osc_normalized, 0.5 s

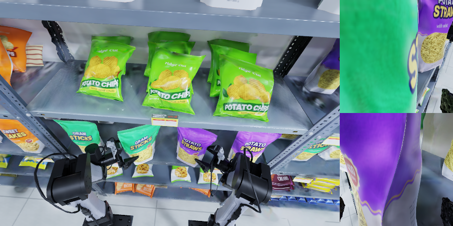R 321 -183 106, 51 86 -6, 86 -51 -2, 93. L 304 164 126, 52 -85 -6, -85 -52 3, 93. Camera -79 -20 865, 66 2 -75, 6 -100 3

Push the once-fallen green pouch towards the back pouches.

[0.029, -0.028, -0.280, -0.063, 0.036, -0.071, -0.99, -0.013, 0.070, -0.184, 0.015, 0.040, 0.182, -0.99]
